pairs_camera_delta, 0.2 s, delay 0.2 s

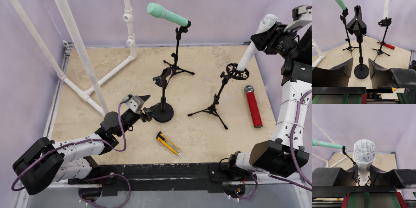R 367 -240 754, -30 -75 59, 93 -9 36, 34. L -14 -13 864, 70 -67 23, 70 62 -35, 50. Camera 964, 0 -48 -88

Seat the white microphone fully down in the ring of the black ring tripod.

R: position x=-10 y=+22 z=+16 rotation rx=+2.2 ry=+1.1 rz=-1.2 grip=-34 | L: position x=+0 y=+0 z=+0 rotation rx=+0.1 ry=+0.0 rz=+0.0
